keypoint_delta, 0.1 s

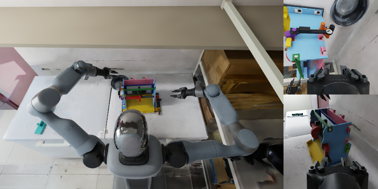R 230 952 650, -78 55 30, 36 0 93, 39. L -198 868 777, 74 58 35, -28 -22 94, 30. Camera 1177, -1 83 56, 100 1 0

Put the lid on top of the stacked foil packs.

R500500500498500496502500504 L466514505499498502502493511
